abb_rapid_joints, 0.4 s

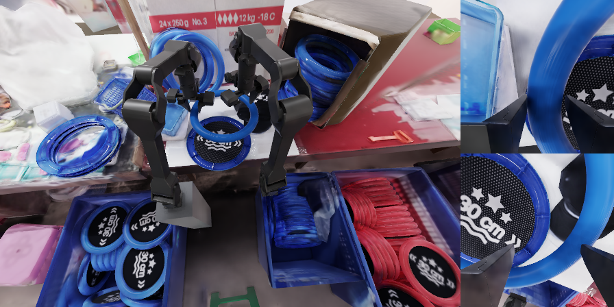R joints 12 102 96 -85 1 -16, 311 -128 166, -2 -1 -100, 46 -89 0, 69. L joints -17 114 100 -78 -1 -6, 354 83 118, -2 2 -100, -20 -98 -2, 35. Camera -151 -10 624, 47 -7 -88, -12 -99 1
T_ROB_R: MoveAbsJ [11.7,101.7,95.5,-85.2,0.5,-15.9], vmax, fine, tool0;
T_ROB_R: g_MoveTo 68.8;
T_ROB_L: MoveAbsJ [-17.0,113.6,100.2,-78.3,-0.9,-5.6], vmax, fine, tool0;
T_ROB_L: g_MoveTo 35.2;

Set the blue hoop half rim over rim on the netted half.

T_ROB_R: MoveAbsJ [11.7,101.8,95.5,-85.2,0.5,-15.9], vmax, fine, tool0;
T_ROB_R: g_MoveTo 70.1;
T_ROB_L: MoveAbsJ [-17.5,110.2,94.7,-76.4,-0.7,-10.5], vmax, fine, tool0;
T_ROB_L: g_MoveTo 0.0;
